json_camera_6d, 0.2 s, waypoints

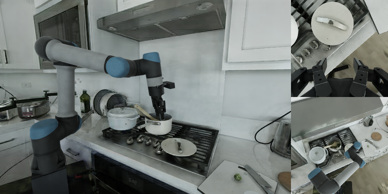R 72 92 702, 16 96 24, 26 19 -95, 55. Camera 475, -1 -99 -17
{"arm": {"position": [0.072, 0.092, 0.702], "rotation": [0.953, -0.212, 0.217, 0.259, 0.192, -0.947], "gripper": 0.055}}

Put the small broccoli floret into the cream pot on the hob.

{"arm": {"position": [0.133, 0.115, 0.671], "rotation": [0.910, -0.275, 0.310, 0.367, 0.188, -0.911], "gripper": 0.055}}
